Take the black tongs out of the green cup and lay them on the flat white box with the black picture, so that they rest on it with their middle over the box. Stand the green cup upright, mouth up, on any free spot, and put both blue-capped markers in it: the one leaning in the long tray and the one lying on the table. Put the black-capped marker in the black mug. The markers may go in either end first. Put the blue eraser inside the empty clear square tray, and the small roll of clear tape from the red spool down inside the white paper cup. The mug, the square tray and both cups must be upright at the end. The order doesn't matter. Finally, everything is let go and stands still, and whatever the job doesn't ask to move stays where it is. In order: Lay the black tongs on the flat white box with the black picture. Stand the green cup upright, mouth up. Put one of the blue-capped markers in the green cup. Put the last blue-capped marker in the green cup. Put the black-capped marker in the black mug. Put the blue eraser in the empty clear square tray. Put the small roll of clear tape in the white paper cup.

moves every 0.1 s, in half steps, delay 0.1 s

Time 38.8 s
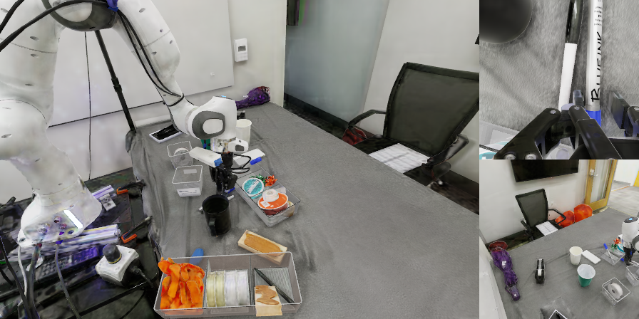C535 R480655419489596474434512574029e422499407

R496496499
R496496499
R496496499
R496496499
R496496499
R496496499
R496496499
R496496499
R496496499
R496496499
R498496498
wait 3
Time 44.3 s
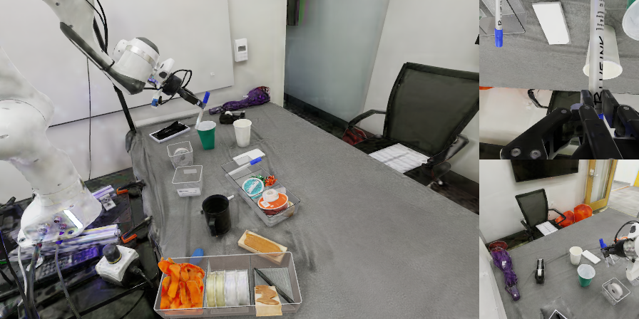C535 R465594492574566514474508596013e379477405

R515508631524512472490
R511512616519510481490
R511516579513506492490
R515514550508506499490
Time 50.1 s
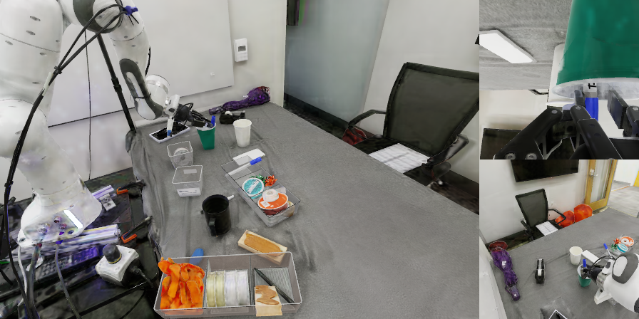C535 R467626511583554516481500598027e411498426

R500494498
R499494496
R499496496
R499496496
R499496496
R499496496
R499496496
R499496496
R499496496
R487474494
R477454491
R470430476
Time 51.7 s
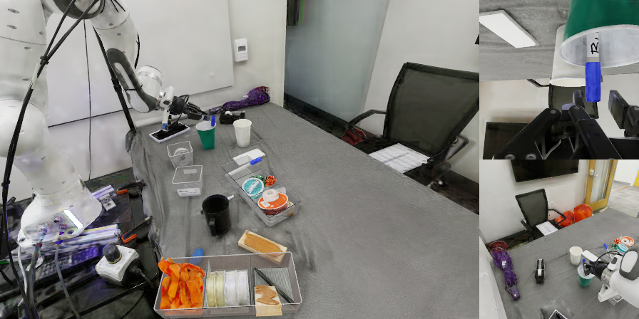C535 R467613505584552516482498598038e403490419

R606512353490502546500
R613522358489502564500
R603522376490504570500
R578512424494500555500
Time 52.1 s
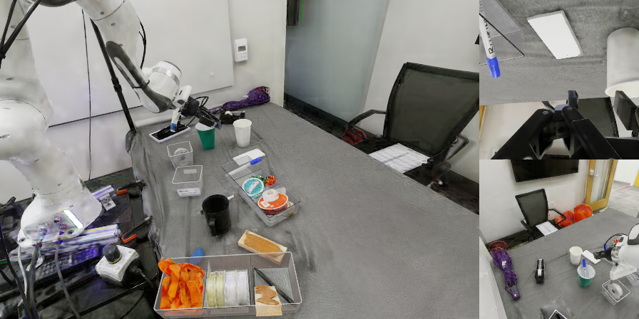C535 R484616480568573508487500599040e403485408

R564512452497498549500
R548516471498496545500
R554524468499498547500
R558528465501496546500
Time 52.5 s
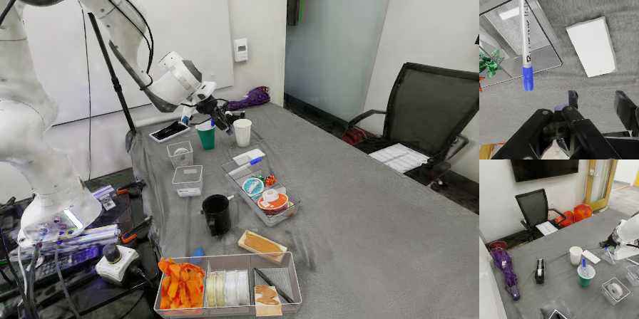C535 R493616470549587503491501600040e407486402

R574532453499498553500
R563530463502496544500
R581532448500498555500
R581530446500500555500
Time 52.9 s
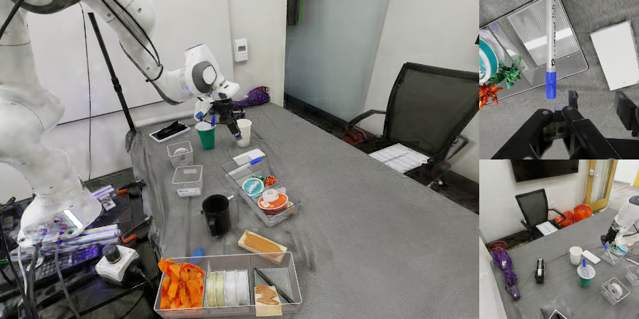C535 R502618459528596500493502600040e413489396

R589528443500500555500
R577524463504498544500
R562522479507498533500
R538520501507498523500
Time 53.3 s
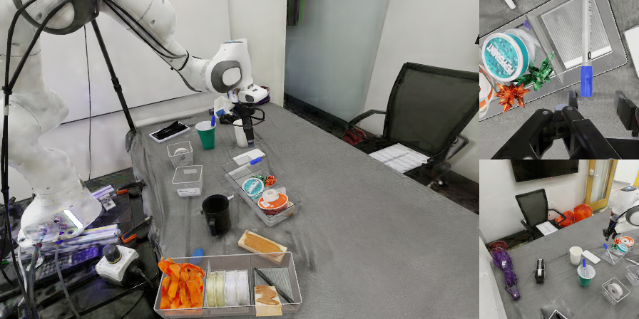C535 R511620449509600497494504600040e421495391

R520514513508498515500
R509510519508498511500
R505506518505498509500
R504504514505498507500
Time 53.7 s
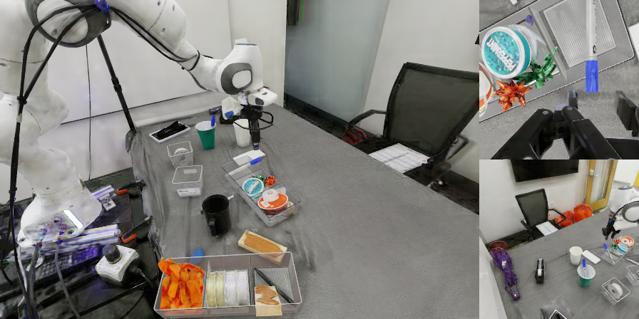C535 R514621448504600498494502600040e426499390

R506504511505498507500
R505504509505498505500
R505506505505498503500
R504504501
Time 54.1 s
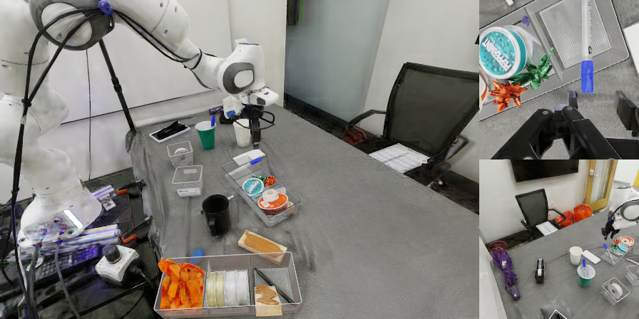C535 R515621449502600499493501600040e427500390

hold
hold
hold
R496498501
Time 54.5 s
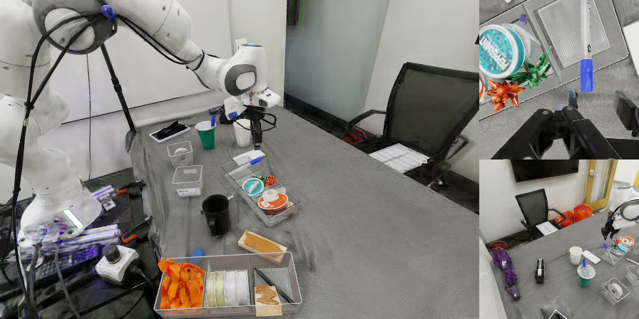C535 R515622450501600501493499600040e428501389

R496498499
R498498498
R497498496
R497498496
R497498496
R497498496
R497498496
R497498496
R497498496
R497498496
R497498496
R497498496
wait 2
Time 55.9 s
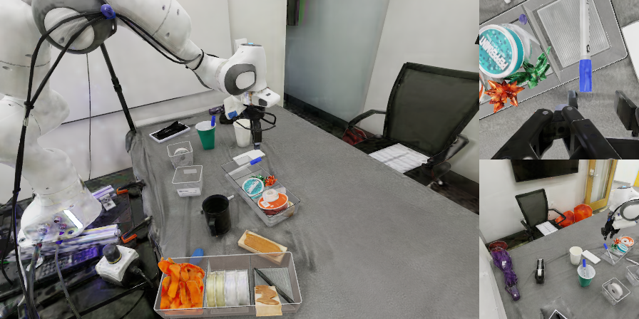C535 R515622450501600501493499600040e427501389

hold
hold
hold
hold
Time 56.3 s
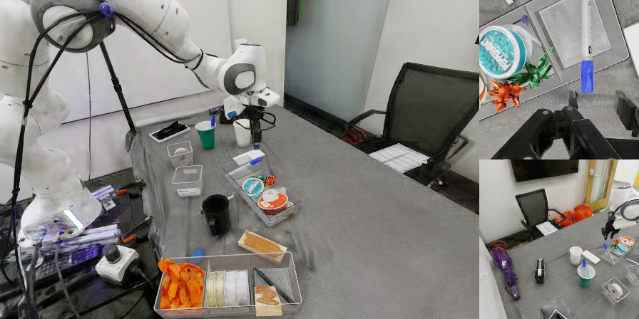C535 R515622449501600500493500600040e428501389

hold
R503526504500498500500
R505552505
R507574505
R510592511502496500500
R512584512
R514572512
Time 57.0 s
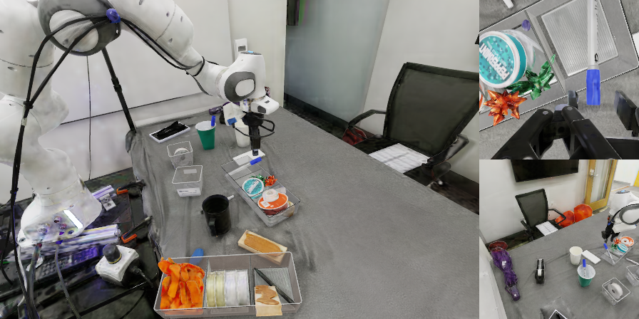C535 R513631448499600499492501600040e430503390

R516556514
R520544513
R520538513
R520536515
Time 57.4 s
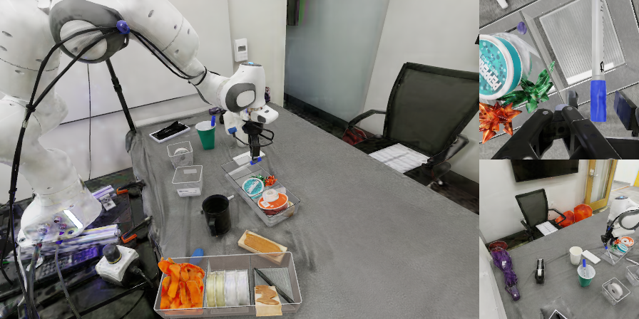C535 R513636448498600499491501600040e432506391

R520530515
R520526515
R522520515
R522518515
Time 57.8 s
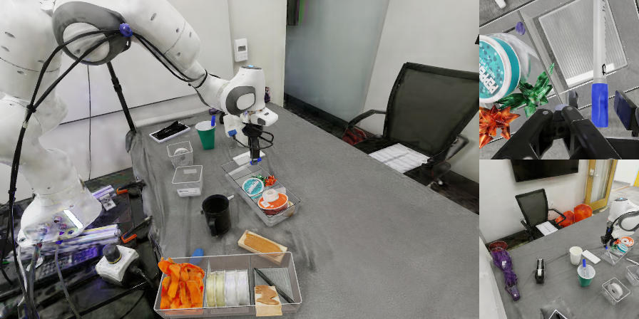C535 R513638448499600499491501600040e433507391

R520516513
R514512510
R509508507
R505502503
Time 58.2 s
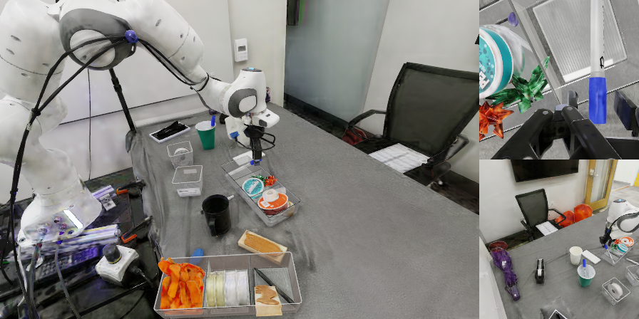C535 R515640449500600500491500600040e434509391

hold
R500496498
R498496498
R495496497
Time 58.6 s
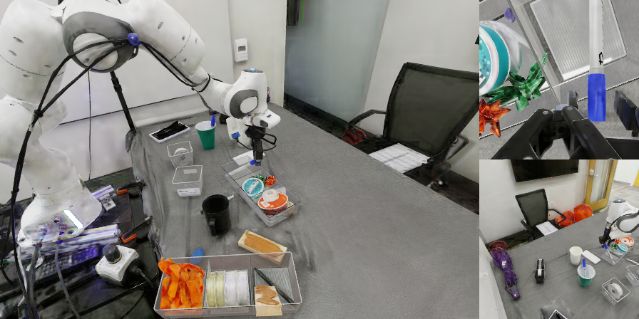C535 R516641450501600500491500600040e435510391

R495496497
R495496497
R495496497
R495496497
R495496497
R495496497
R495496497
R495496497
R495496497
R495498497
R493498497
R494500499
R496500499
hold
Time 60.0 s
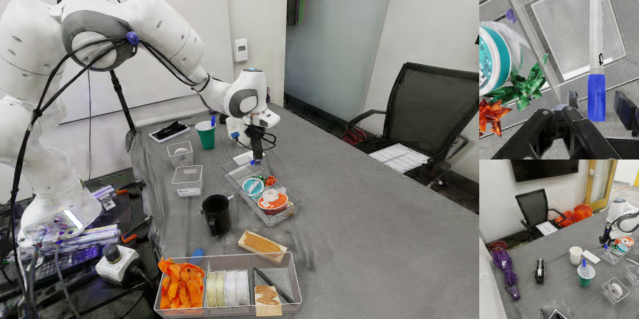C535 R515640450501600500491500600040e435510391

hold
hold
hold
R500500500500500500460
R500500500500500500460
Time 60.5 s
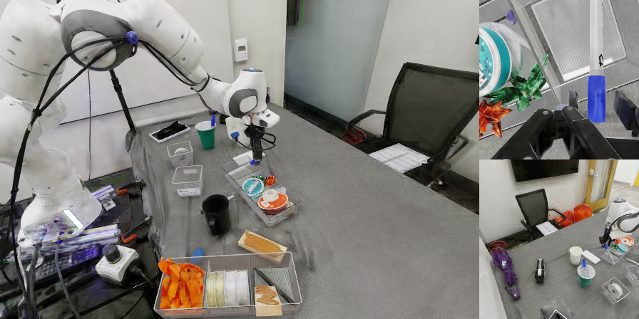C535 R515640450501600500491500600038e435509391

R500500500500500500462
R500500500500500500471
R500500500500500500480
R500500500500500500482
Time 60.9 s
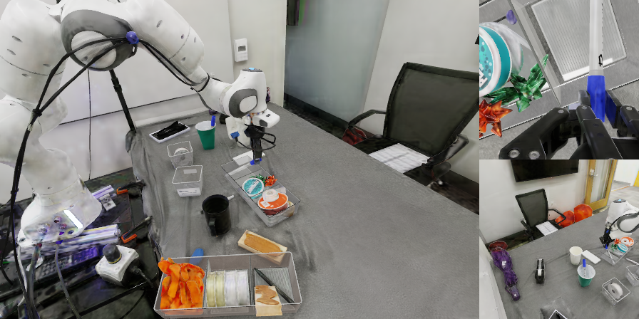C535 R515640450501600500491500600018e434509391

R500500500500500500482
R500500500500500500482
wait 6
R508484499
R514468498
R520450497
R524438499
R514420512
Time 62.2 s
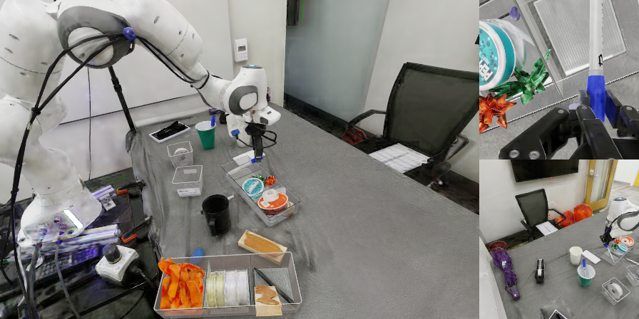C535 R517636449502600500492500600018e433507391

R502406526
R467390551500498502490
R438378572500500500490
R411374586494514485490
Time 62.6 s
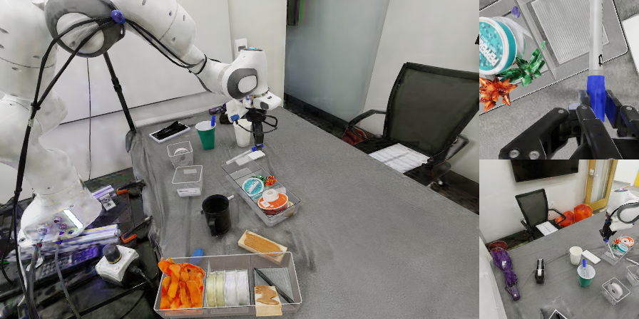C535 R516621455502600501492499600018e426500394

R391376588488528471490
R376380591482544456490
R372382591478552443490
R379390586476558435490
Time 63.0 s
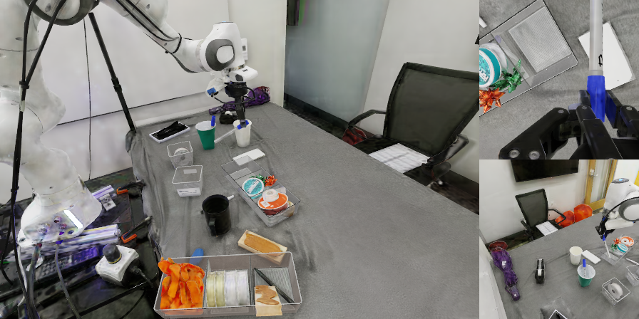C535 R500604471517598492510507599018e412489401

R413420555484544448490
R417420554484548444490
R420422560482554442490
R406418580478560434490
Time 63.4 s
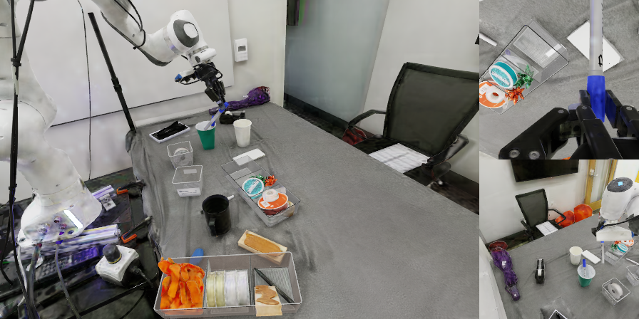C535 R484591481540588474537510592018e396483409

R403426599481554438490
R410438608486546445490
R441468593493534463490
R469494577497526476490
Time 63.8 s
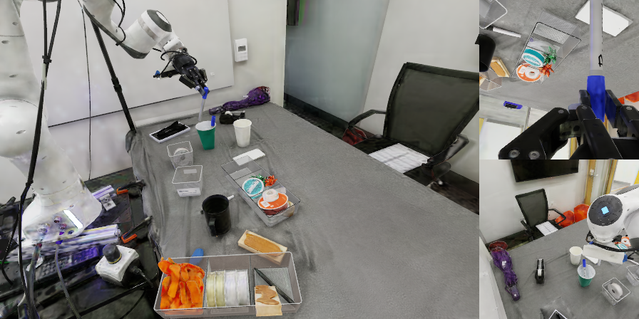C535 R465579492556569455560503580018e392484417

R498512553498518488490
R513516536499512496490
R518514528500506500490
R518510524
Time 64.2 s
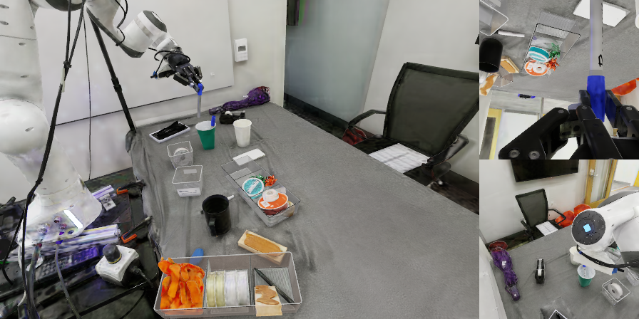C535 R463579496556566451566500575018e394487423

R513506522
R509506523
R507508521
R505508518
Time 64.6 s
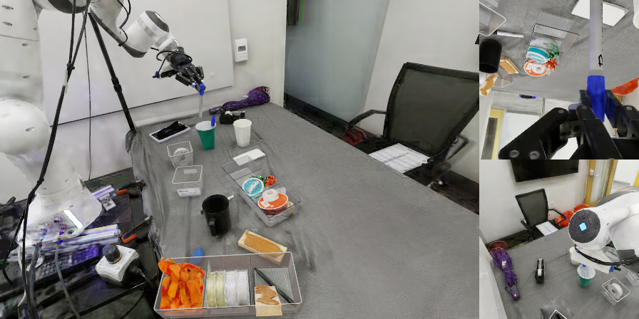C535 R465580497556566451566500575018e396489424

R502504512
R501500504
hold
R498496498
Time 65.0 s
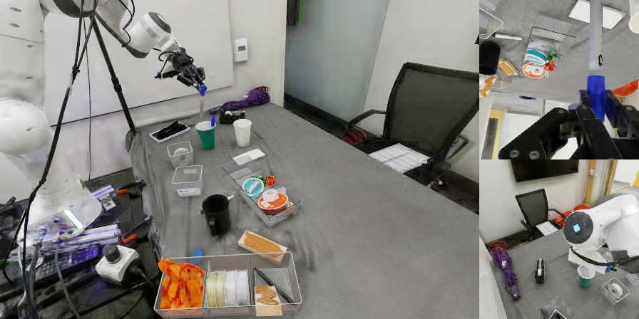C535 R465581499556567450566500575018e397490426

R497496496
R497496496
R497496496
R497496496
R499496496
R499496496
R499496496
R499496496
R499498496
R499500496
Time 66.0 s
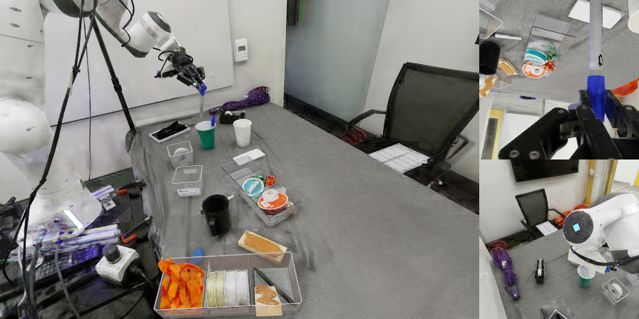C535 R465580499556567450566500575018e397490426

R499500494
R499502494
R499502496
R499502496
hold
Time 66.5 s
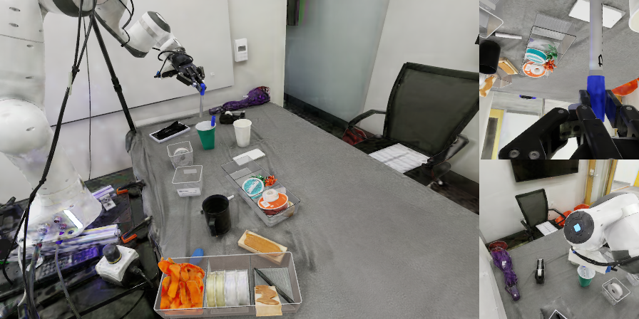C535 R465580499556566450566500575018e397490426

hold
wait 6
R501526504
R501550504
R503588506
